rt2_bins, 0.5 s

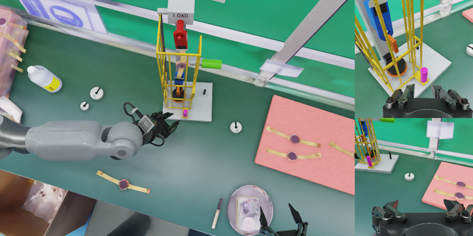R 298 -450 186, 76 30 -57, 38 -93 1, 89. L 501 -67 102, 55 -34 -76, -53 -85 0, 35. Camera 295 -137 997, 23 7 -97, 28 -96 0

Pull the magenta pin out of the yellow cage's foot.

0 128 128 128 128 128 128 0 132 121 127 128 130 127 157
